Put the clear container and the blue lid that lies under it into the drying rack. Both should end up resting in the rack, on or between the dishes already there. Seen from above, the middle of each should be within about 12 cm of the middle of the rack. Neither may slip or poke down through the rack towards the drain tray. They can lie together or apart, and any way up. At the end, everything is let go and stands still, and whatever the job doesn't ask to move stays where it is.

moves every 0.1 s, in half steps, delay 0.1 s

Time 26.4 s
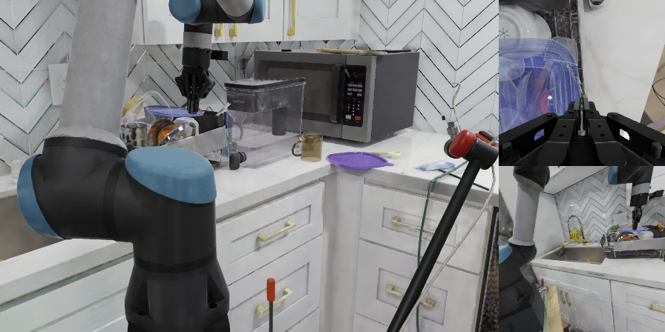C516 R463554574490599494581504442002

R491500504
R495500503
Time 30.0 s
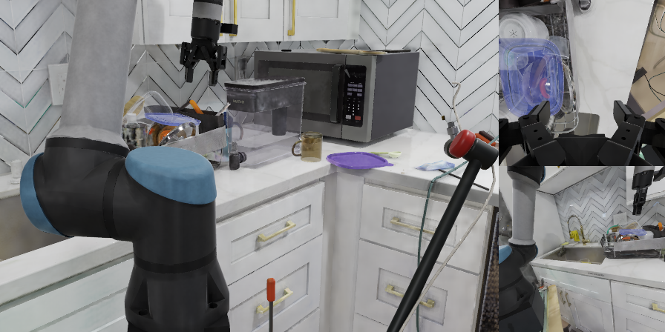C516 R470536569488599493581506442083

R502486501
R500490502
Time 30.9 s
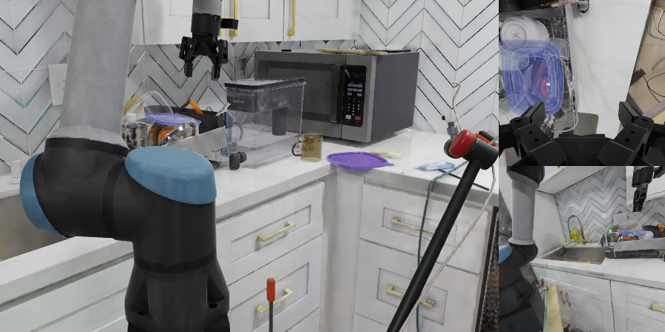C516 R470533569489599494581505441085

R500504500
R500504500
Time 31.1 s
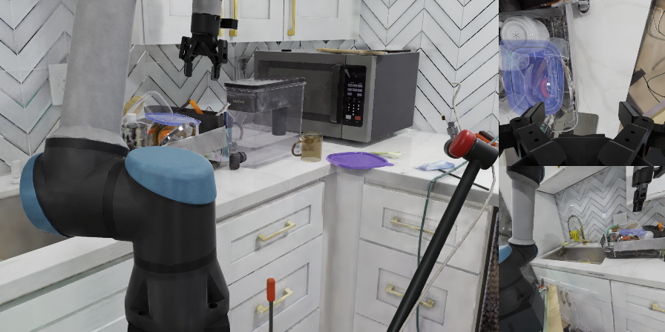C516 R470533569489599494581505442085

R500504500
R500504500
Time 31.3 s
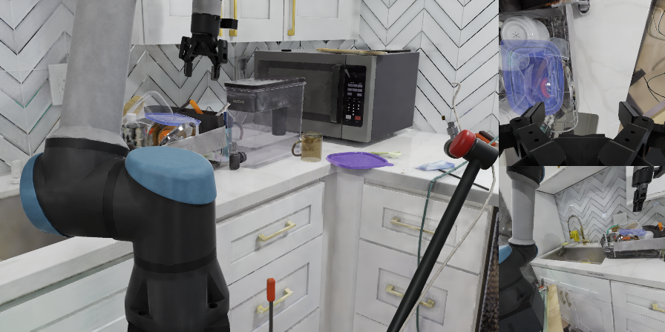C516 R470533569489599494581505442085

hold
hold
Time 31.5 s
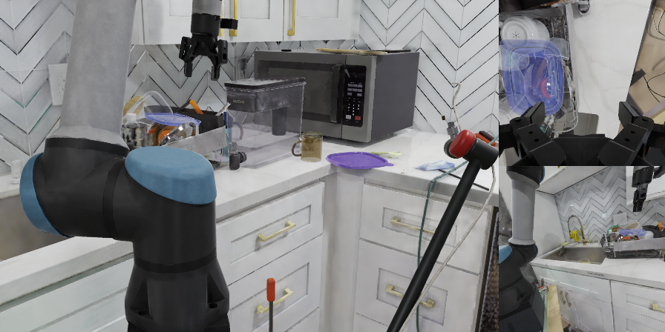C516 R470533569489599494581505442085

hold
hold
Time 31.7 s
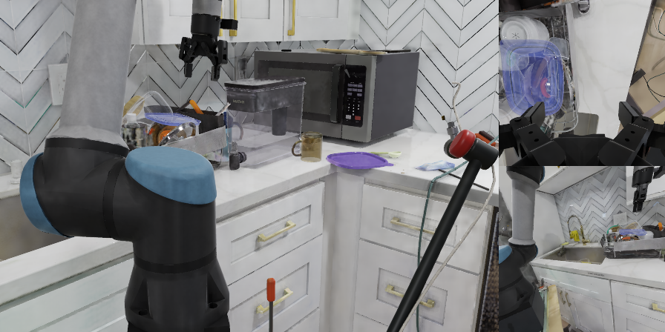C516 R470534569489599494581505442085

hold
hold
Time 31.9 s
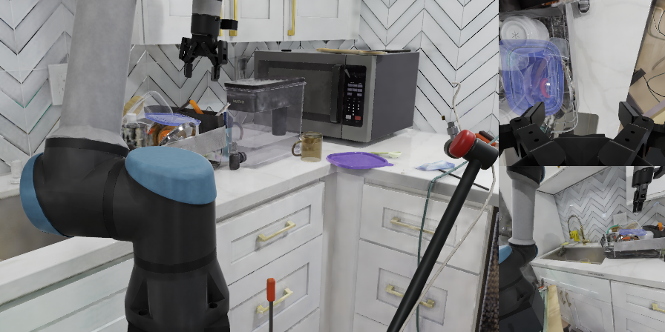C516 R470534570489599494581505442085

hold
hold
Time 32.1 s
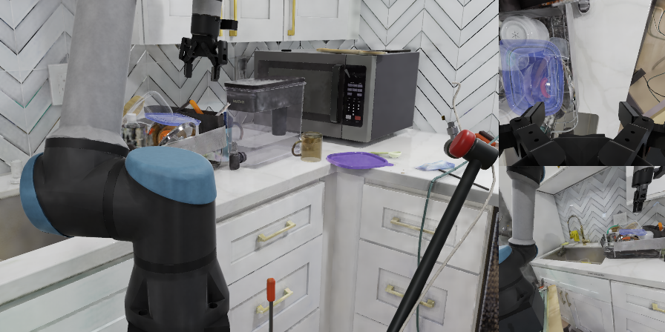C516 R470534570489599494581505442085

done
